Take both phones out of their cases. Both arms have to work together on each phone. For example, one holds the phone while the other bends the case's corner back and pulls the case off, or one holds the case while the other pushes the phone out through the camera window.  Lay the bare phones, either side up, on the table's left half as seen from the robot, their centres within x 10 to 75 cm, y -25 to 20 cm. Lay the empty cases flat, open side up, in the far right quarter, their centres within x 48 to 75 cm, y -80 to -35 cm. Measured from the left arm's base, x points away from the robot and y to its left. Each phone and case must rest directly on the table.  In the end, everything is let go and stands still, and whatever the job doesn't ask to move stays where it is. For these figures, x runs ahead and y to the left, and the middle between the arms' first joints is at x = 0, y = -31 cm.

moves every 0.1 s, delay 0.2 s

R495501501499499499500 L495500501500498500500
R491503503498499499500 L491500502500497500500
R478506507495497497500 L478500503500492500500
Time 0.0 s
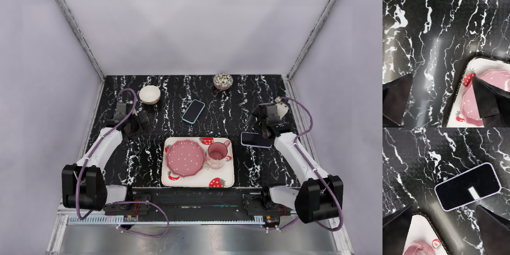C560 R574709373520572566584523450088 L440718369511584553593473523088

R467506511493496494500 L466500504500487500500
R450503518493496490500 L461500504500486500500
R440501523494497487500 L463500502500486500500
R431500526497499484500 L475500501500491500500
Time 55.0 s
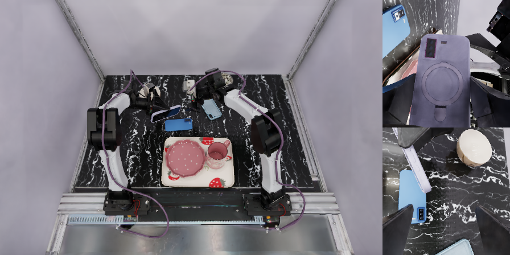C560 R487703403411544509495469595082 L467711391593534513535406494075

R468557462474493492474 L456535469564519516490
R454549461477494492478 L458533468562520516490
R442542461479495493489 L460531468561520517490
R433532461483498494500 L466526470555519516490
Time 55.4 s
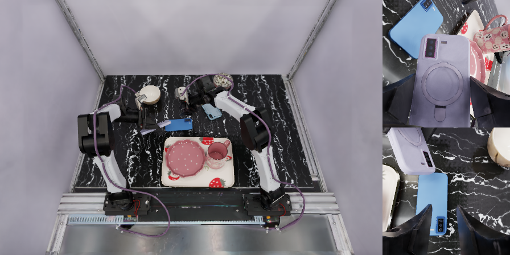C560 R479716397413550495486485598029 L454724380591537519541431440075

R430528461486500494500 L472521471549517515490
R442525465488503494500 L481514477539515512490
R451523473491505495500 L487511481531512509490
R471528484492506494500 L493507487520509506490
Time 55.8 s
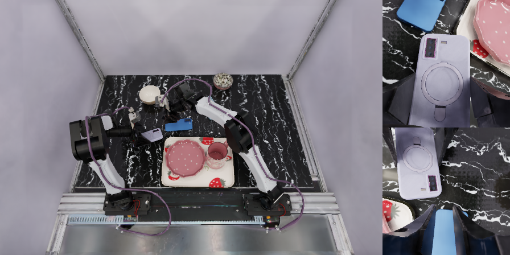C560 R457720386415550484479495598024 L443734371588540525536475410075

R483531493493506495500 L497506490512505503490
R494533500494505495500 L499504493506503502490
R500533502495505495500 L500505493
R501529501496504496500 L500503494
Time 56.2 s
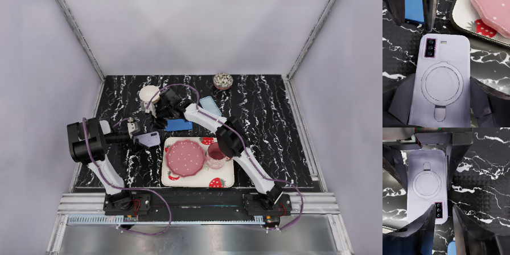C560 R445721378415550483479498598024 L441737369588540526529497404075

R502526501496503496500 L500503493
R503526500496503496500 L500503492
R504527499495503495500 L501503491497500499490
R504528498495503495500 L501502491497499498490
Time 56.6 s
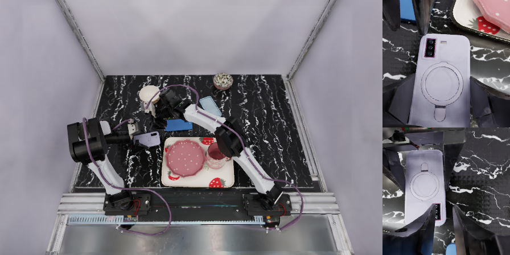C560 R445722380415549484480498598024 L441738369588540527528502404075

R505528498495503494500 L501502491496499498490
R505527498495502495500 L501502492496499498490
R504522498496502496500 L500500496
R503513498497501497500 L501499497
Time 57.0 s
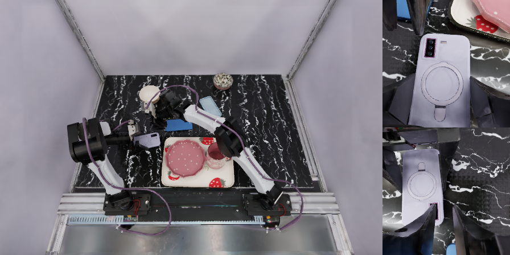C560 R445725380415550485482499598024 L441739368588540526528501404075

R501502499 L501499497
R499494501 L501499498
R499493501
R499493501
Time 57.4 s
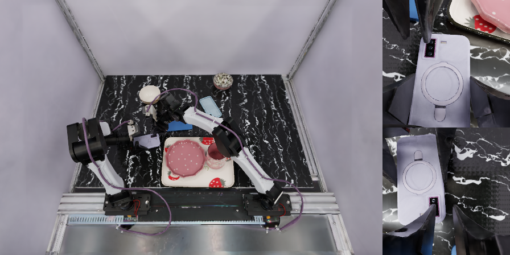C560 R446731379417553484483504599024 L441739367588540526529499404075

R499493501
R498493500
R499494500
R499495500
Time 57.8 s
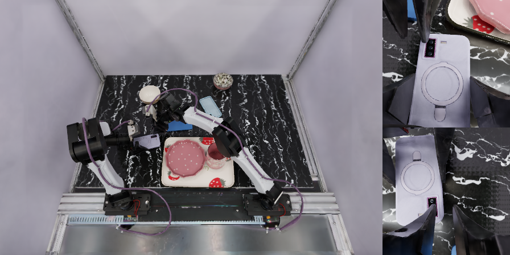C560 R446731379417553484483504599024 L441739367588540526529498404076

R500497500
R500498499
hold
hold
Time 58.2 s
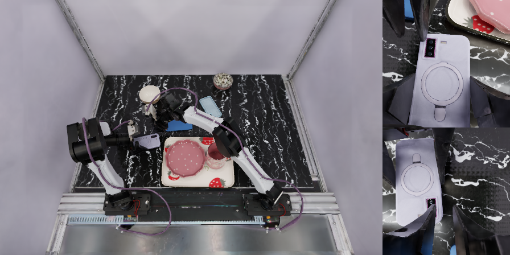C560 R446729379416553484483503599024 L441739367588540526529498404076

hold
R501502498
R500504497500501501500
R500508495500502502500
R500510493501504503500
R497501496502504504500
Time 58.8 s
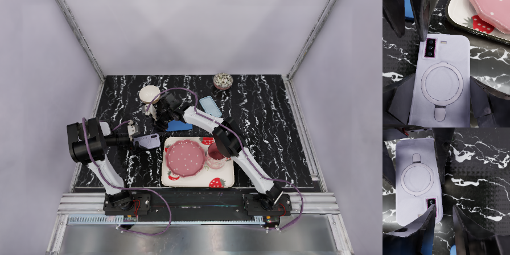C560 R446731379417553484484504599024 L441739367588540526529498404076

R494491498504504505500 L501498502
R493494500503503503500 L500497503
R494499499503502502500 L500497503
R495503499502501502500 L501496503
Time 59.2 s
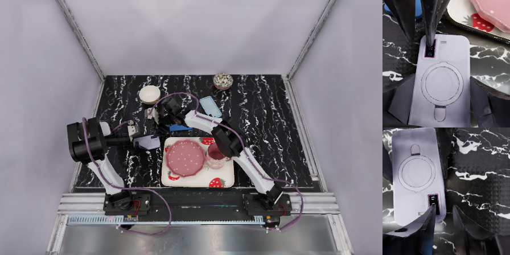C560 R447735378416552486486505599024 L441740366588541525529497404076

R495509498 L501496502
R496511498 L501494502
R497514497 L501492502
R498515496 L501492502
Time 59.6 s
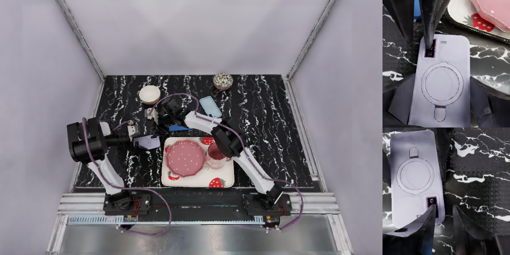C560 R446735378415550487486503599024 L441740367588541525529497404076

R498515496 L501491502
R499514495 L501492501
R500513495 L501492501
R500511494 L501492500
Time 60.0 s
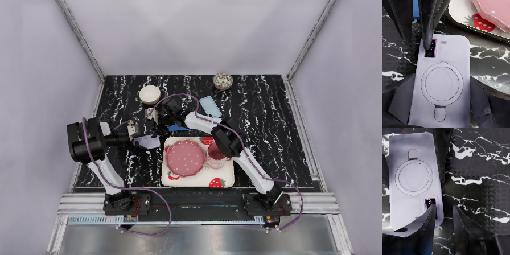C560 R446735379414549488486501599024 L441739367588541525529498404076

R500508494499501497500 L501492500
R500508494499501497500 L501493500
R500508494499501497500 L501494500
R501508495 L501497501
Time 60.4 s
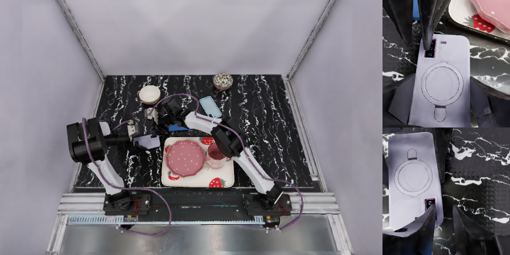C560 R445735379414549488487501599024 L441739367588541526529498404076

R501508494
R501507495 L500504499
R501507496 L500504499
R501507496 L500504499
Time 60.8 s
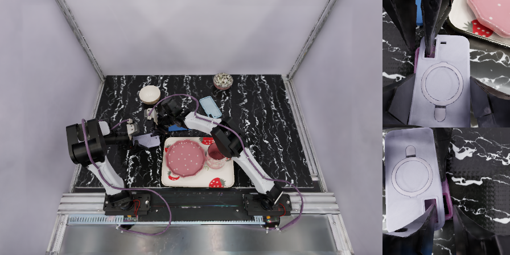C560 R445735379414549488487500599024 L441736367588539526529499404076

R502506496 L500504499
R502506496 L500504500
R502505497 L500504500
R502504497 L500503500
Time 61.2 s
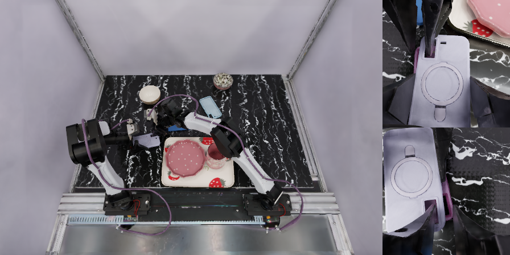C560 R445736378414550489487500599024 L441736367588540526529499404076

R503504497 L500503500
R503503497 L500502500
R502503498
R502502498
